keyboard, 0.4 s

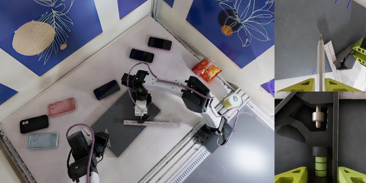R 19 958 204, -3 91 -41, -100 -2 4, 26. L -143 843 44, 26 83 50, 31 -56 77, 7. Camera 999, 0 96 29, 100 0 0

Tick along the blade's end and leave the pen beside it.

R> f1 x26 L> x7
